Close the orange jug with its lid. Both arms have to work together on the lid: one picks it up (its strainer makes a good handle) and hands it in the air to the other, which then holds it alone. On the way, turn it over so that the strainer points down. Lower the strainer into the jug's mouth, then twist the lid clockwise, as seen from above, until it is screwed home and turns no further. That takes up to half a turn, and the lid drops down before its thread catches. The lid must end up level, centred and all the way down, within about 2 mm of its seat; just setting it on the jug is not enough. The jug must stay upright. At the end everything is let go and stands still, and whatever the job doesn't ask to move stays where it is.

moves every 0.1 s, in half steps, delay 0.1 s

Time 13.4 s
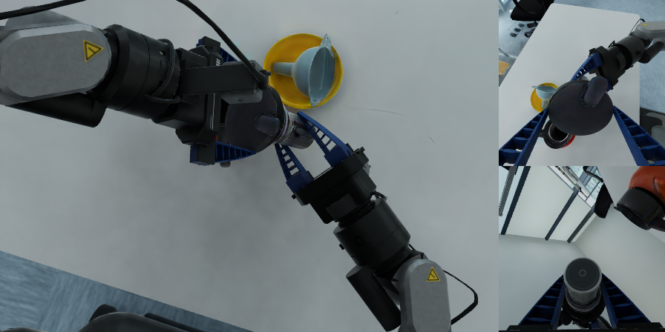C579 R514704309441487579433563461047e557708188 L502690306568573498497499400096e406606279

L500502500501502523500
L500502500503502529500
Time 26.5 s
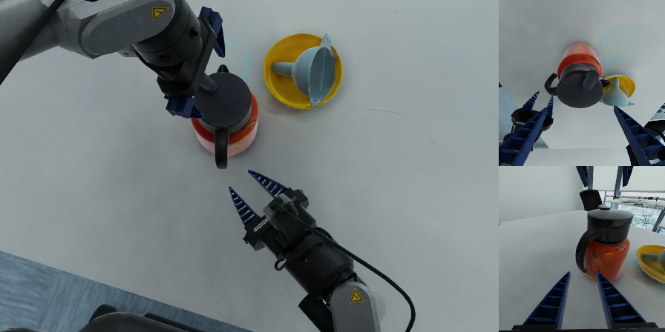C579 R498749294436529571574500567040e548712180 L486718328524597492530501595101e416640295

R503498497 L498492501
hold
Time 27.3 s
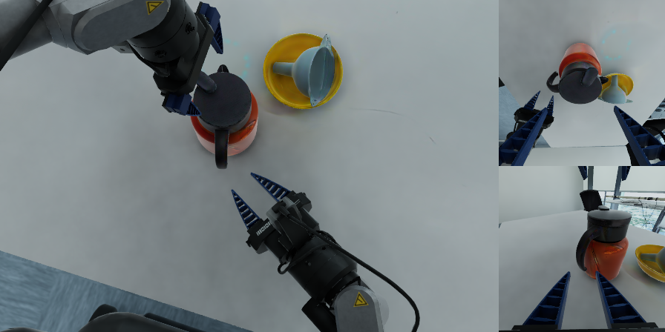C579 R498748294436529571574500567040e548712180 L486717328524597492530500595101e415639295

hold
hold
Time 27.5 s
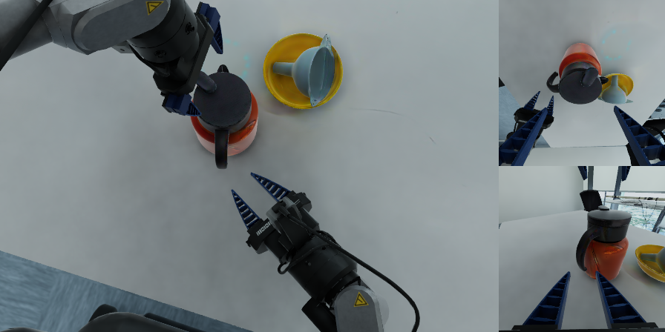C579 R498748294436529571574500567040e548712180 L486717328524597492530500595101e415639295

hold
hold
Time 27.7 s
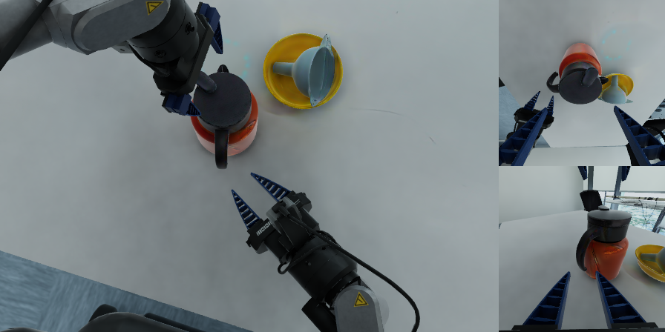C579 R498748294436529571574500567040e548712180 L486717328524597492530500595101e415639295

hold
hold
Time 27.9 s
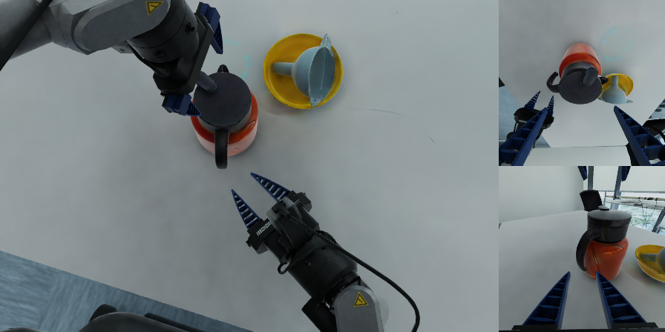C579 R498748294436529571574500567040e548712180 L486717328524597492530500595101e415639295

done
